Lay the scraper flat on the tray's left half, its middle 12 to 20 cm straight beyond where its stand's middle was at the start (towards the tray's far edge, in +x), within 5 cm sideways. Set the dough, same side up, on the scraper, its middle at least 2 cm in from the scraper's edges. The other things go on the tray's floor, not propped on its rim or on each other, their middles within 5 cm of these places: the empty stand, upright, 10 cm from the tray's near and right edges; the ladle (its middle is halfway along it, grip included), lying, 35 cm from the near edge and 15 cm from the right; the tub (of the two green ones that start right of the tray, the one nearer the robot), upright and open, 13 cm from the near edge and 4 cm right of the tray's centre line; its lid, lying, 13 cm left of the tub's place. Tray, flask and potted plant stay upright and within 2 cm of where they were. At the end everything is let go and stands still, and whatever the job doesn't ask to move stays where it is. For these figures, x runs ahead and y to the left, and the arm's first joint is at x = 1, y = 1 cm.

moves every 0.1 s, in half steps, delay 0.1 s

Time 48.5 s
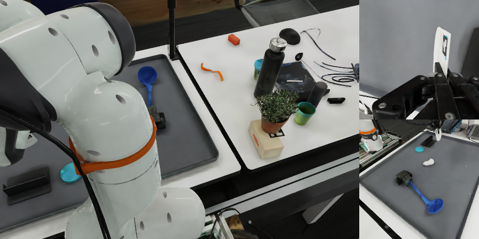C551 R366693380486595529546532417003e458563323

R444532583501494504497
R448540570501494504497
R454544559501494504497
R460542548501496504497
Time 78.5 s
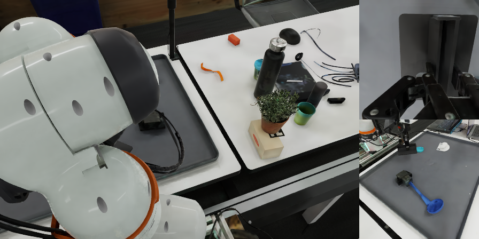C551 R440699377499600499454498411028e467556295

R606488523503538497490
R604488521503538497490
R606492520501538496490
R606492520501538496490
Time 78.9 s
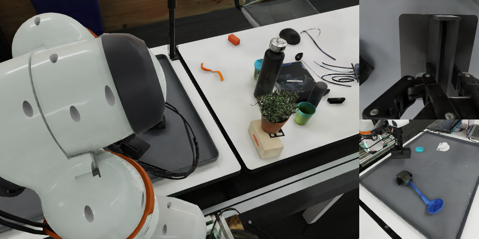C551 R454698382497600500440498420028e468556295

R604494518500538494490
R606498520500538494490
R603502523500540494490
R600506525500538494490
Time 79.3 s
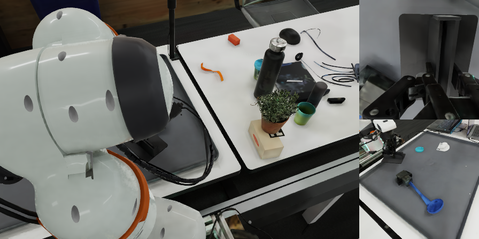C551 R469697385498600500426499432028e469556297

R597514531499538496490
R597520534499538496490
R596524538500538497490
R591538537500540497490
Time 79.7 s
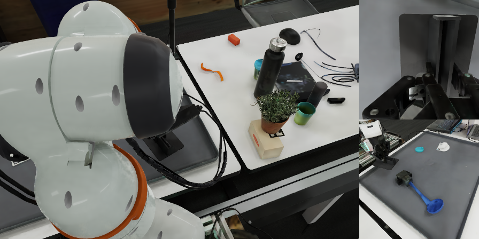C551 R483699388499600500416499446028e472556302

R583548534500538497490
R572554531500534497490
R553548526500526497490
R535548522500518497490
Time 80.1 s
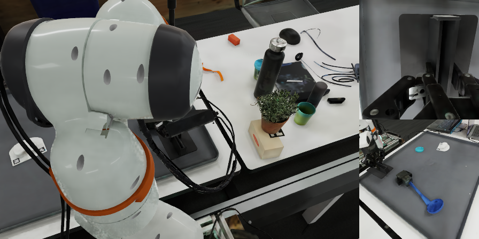C551 R495705391499600500408499461028e478557311

R522542517501512499490
R514540514503506497490
R511534511503504497490
R511528509
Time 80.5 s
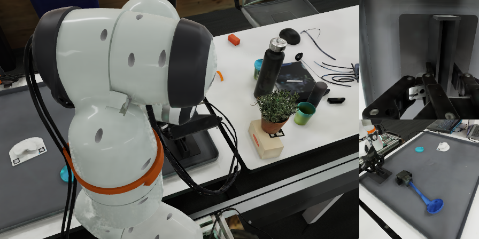C551 R497710393498600499407498463028e482559318

R511524509
R511522509501504496490
R511522509501504496490
R510520507501504496490
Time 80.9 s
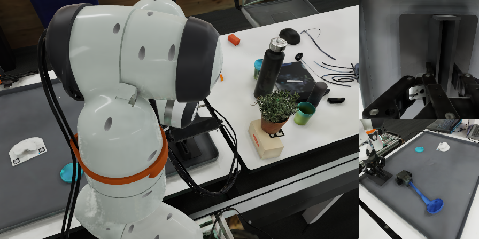C551 R497714393498600499407498463028e484560322

R507516507
R506510506
R506504506
R506502506
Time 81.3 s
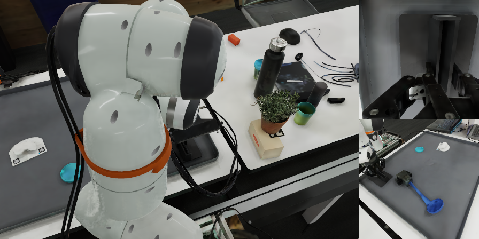C551 R498715393498600499407498464028e485561323

R506500506503504497490
R504500504
R503500503
hold
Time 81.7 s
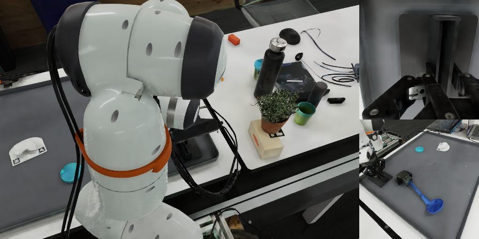C551 R498715394499600499406499465028e486561324

hold
hold
hold
R500500497500500500526
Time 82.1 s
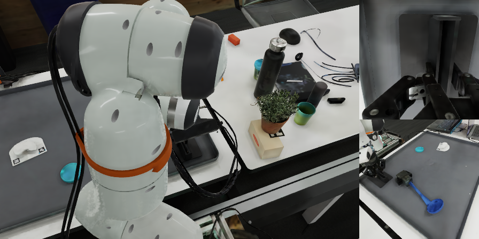C551 R498715394500600500406500465028e486561324

R500498497500500500526
R500498497500498500526
R500498497500498500520
R500470497500498500511
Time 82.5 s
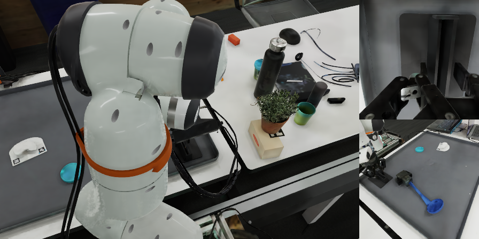C551 R499715394500600500406500466052e485561323

R500442497
R511410503500500500533
R521386505499500501533
R546378519499500501533
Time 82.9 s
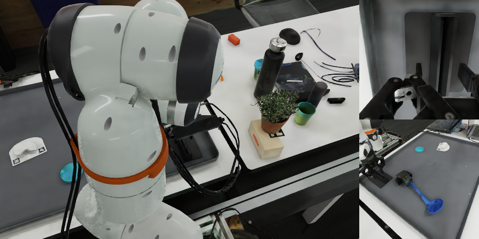C551 R500710395501600501406501466057e484559320

R569380531499500501527
R589394539497502503518
R600408545497502506510
R603418551496502507500
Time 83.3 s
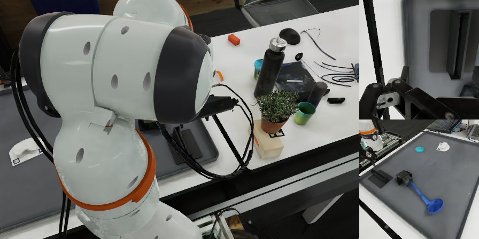C551 R513692401503600503405504469088e481557311

R603422554496502507500
R602426559494502506500
R601428564493500507500
R602430565493500507500
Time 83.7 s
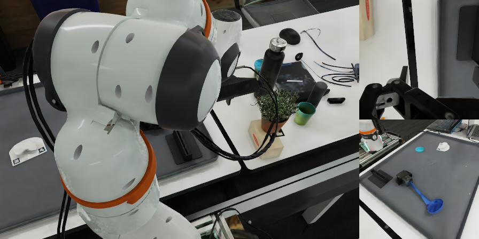C551 R530679408503600503404504474088e484557312

R604432566493500507500
R605432568494500506500
R607432569494500506500
R607430569494498506500
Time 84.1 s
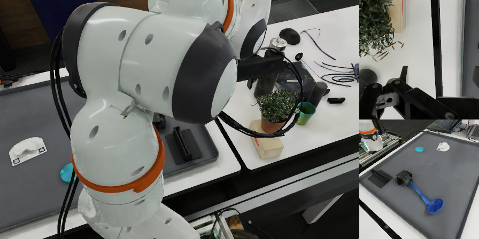C551 R547668416503600503403504477088e490559317

R605430571493498507500
R607430572494498508500
R606430575496498507500
R606430575496498507500
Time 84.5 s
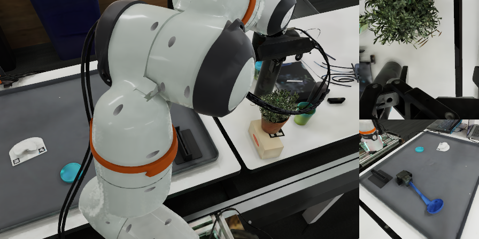C551 R564657424503600502402504480088e497564325

R605430576496498507500
R598442572496498507500
R591454568496498507500
R583464562496498507500
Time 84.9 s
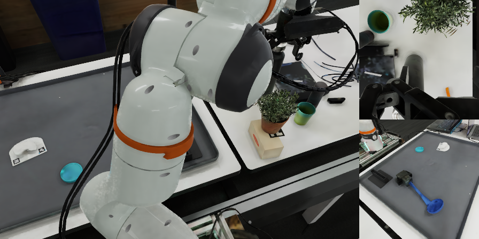C551 R580647431503600501401503484088e506572334

R581486552497498508500
R583502545498498507500
R580514539498498507500
R569536528498498507500
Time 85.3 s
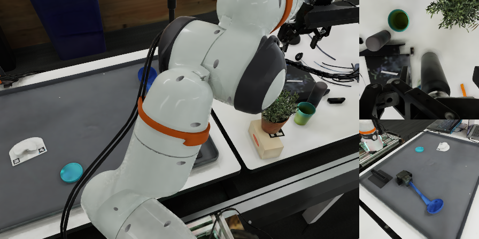C551 R595646434503600500401503488088e516582341

R558554519501496507500
R548566512501496507500
R534572503501496507500
R525576500503496506500
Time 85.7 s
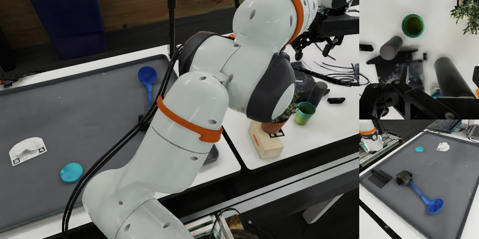C551 R605656433502600498400502491088e523591345

R520576500506496506500
R514580495506496506500
R510584490506496506500
R507584487506496506500
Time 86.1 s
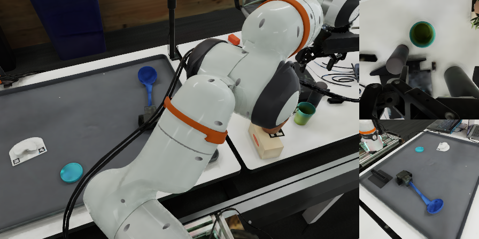C551 R611668430503600498400502493088e526595345

R504586487506496506500
R502586487506496506500
R500580489506496506500
R494560497506496506500
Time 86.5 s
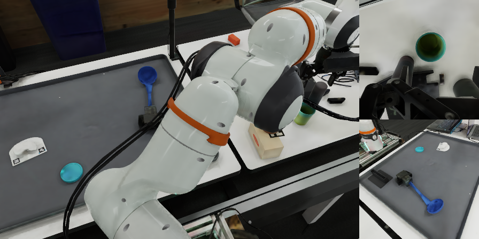C551 R615681425503600498400503494088e528596345

R490550504506496506500
R487542510507494507500
R484540513507494507500
R484536513506494506500
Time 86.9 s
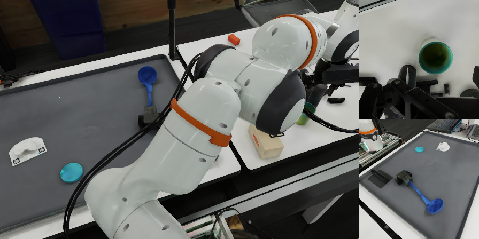C551 R617689423502600498400502495088e529598345

R486532514506494506500
R484526515506494506500
R484522515506494506500
R484522515506494506500
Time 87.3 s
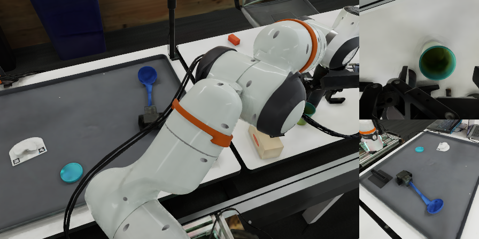C551 R617693423502600497400502495088e530599345

R486520514506494506500
R486520514506494506500
R484514515507494504500
R484510518507494504500
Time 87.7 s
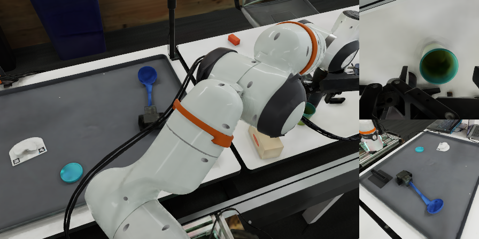C551 R617696422502600497400502495088e530600345

R483504517506494506500
R483502517506494506500
R483500517506494506500
R483500517506494506500
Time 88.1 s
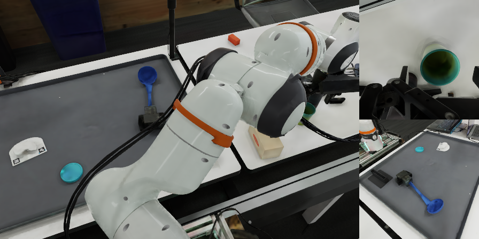C551 R617696423502600498400502495088e530600345

R484500515504494504500
R489500511
R491500506
R494500503
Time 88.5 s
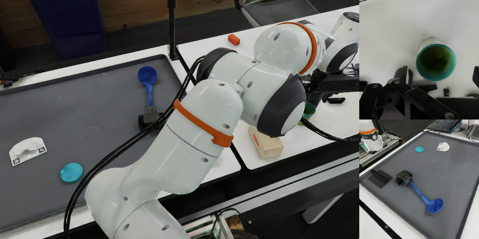C551 R615696425500600500400500492088e530600345

hold
hold
hold
hold
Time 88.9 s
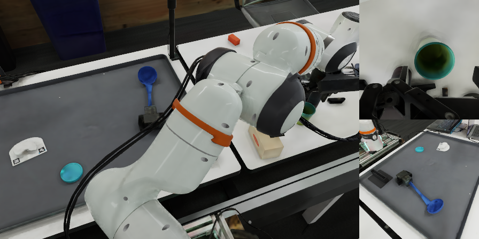C551 R615696425500600500400500492088e530600346

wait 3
R504528504500508500500
R508558511500516500500
R511572514500520500500
R513580516500518500500
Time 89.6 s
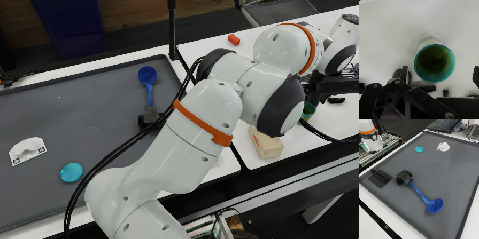C551 R615700424499600500400499495088e530601346

R515578519501514499500
R515552516500510497460
R514528514500508497460
R513506513500506497460
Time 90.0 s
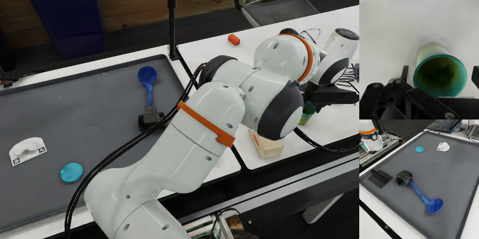C551 R615711425499600499400499499076e532607348

R511496511503506497460
R508494509501506499460
R506496506501506499460
R504496501501506499460
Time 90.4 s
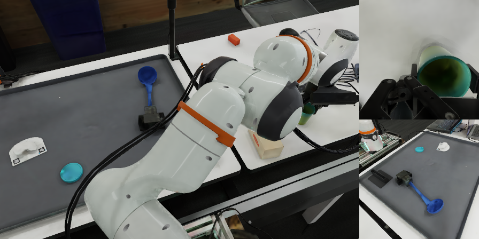C551 R615711425499600500400499499065e532607348

R504496501501506499460
R503456500501506499490
R501418501
R500390500
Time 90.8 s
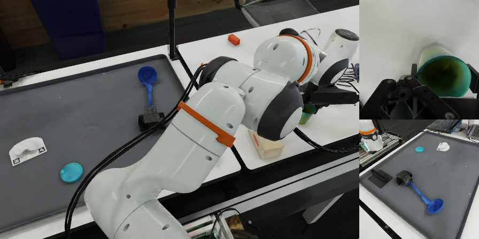C551 R616709425500600500400500499065e531607348

R494376497
R490406493497506503490
R490442493496506504490
R492478491496506504490
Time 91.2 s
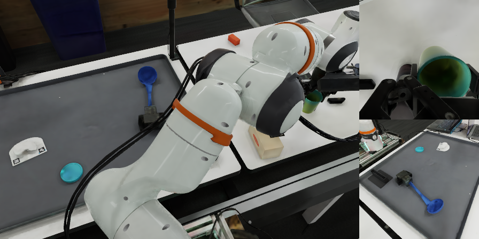C551 R616693426501600502400501499065e530601346

R494498491494506503490
R496502493494506503490
R496500493496506501490
R499500496
